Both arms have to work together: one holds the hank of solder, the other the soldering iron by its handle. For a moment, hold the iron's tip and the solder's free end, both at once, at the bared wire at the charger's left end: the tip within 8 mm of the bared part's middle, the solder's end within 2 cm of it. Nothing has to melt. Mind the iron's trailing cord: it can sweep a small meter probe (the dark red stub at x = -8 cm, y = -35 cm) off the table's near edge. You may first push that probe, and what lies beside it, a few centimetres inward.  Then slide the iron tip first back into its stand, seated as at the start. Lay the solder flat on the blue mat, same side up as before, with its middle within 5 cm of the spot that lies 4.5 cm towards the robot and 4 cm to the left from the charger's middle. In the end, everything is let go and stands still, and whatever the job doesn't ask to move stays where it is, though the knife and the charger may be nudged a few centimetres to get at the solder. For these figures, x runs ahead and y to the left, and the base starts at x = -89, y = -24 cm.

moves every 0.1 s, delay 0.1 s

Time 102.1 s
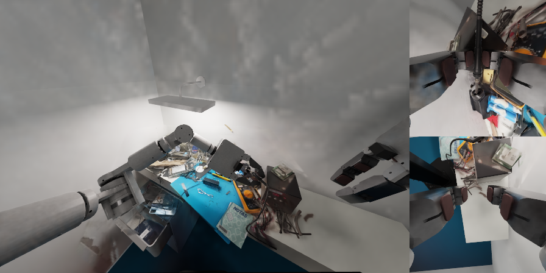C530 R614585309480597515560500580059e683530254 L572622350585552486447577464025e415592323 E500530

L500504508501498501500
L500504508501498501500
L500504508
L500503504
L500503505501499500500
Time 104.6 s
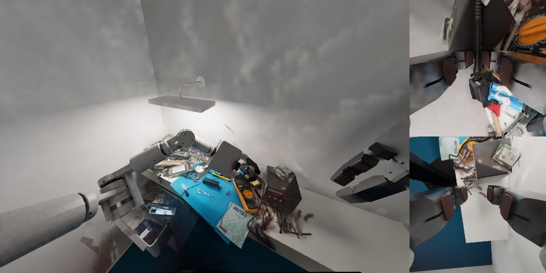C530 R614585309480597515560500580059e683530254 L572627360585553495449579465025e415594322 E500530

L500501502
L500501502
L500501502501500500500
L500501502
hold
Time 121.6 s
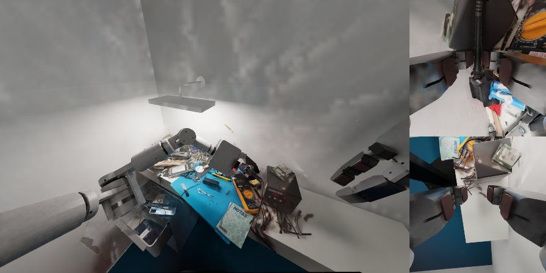C530 R613585309480597515560500580059e683530254 L572627362585552494449578464025e416593322 E500530

hold
hold
hold
hold
hold
L500501500502500500500
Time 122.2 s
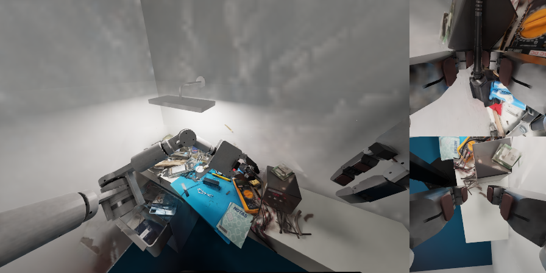C530 R613585309480597515560500580059e683530254 L572627362585553495449579466025e416593322 E500530

hold
L500501499501500500505
L500500500501500500505
hold
hold
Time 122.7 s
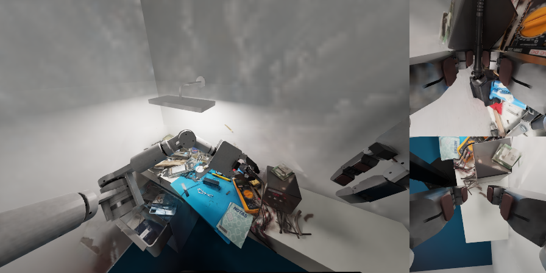C530 R613585309480597515560500580059e683530254 L572627362585553496449579467029e415593322 E500530

hold
hold
L500500500501500500505
L500500500500500500506
hold
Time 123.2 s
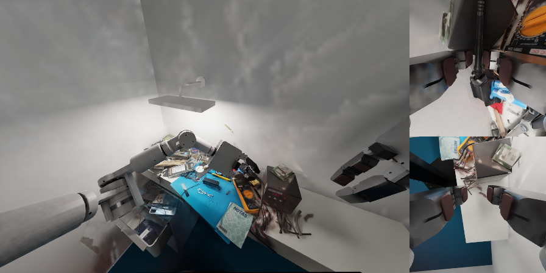C530 R613585309480597515560500580059e683530254 L572628363585553497449580468033e415594322 E500530

hold
hold
hold
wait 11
L500500500501500500506
L500500500500500500506
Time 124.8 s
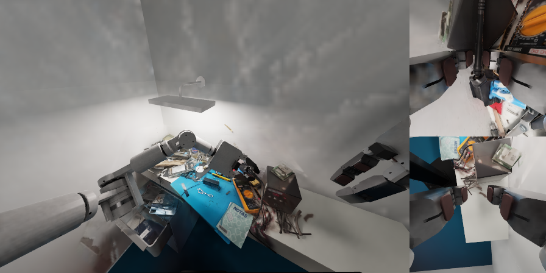C530 R613585309480597515560500580059e683530254 L572628363585553497449580468038e415594322 E500530

hold
hold
hold
hold
hold
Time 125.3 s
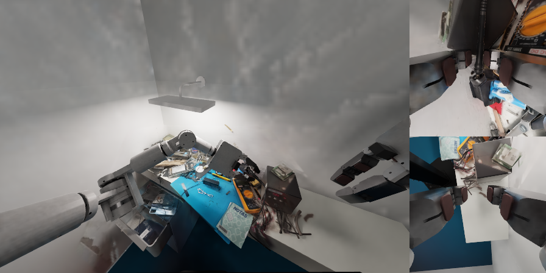C530 R613585309480597515560500580059e683530254 L572628363585553497449579467039e415594322 E500530

hold
hold
hold
hold
hold
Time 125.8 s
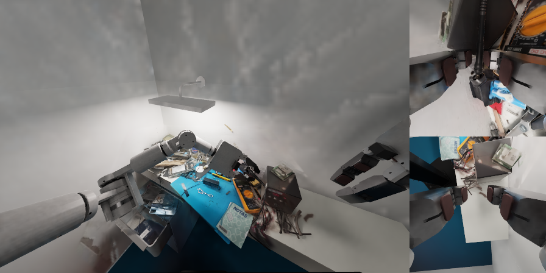C530 R613585309480597515560500580059e683530254 L572628363585553497449579467039e415594322 E500530

hold
hold
hold
hold
hold
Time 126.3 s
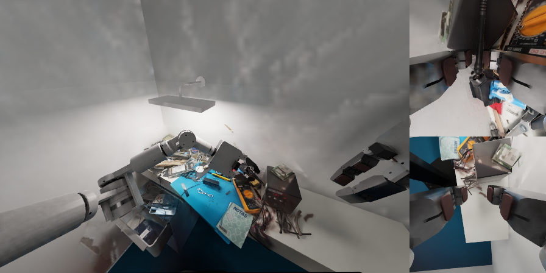C530 R613585309480597515560500580059e683530254 L572628363585553497449579467039e415594322 E500530

hold
hold
hold
hold
hold
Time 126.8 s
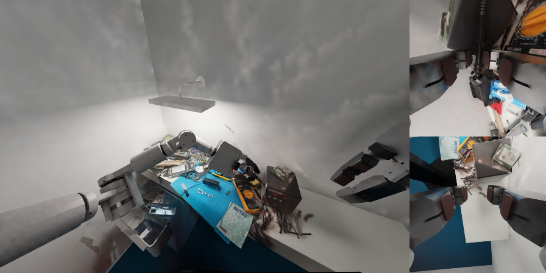C530 R613585309480597515560500580059e683530254 L572628363585553497449579467039e415594322 E500530

hold
hold
hold
hold
hold
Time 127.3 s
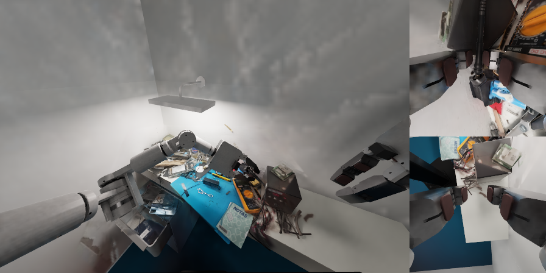C530 R613585309480597515560500580059e683530254 L572628363585553497449579467038e415594322 E500530

hold
hold
hold
hold
hold
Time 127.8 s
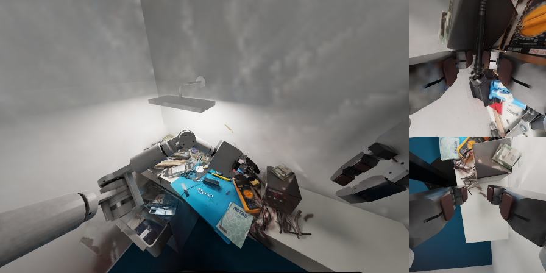C530 R613585309480597515560500580059e683530254 L572628363585553497449579467036e415594322 E500530

hold
hold
hold
hold
hold
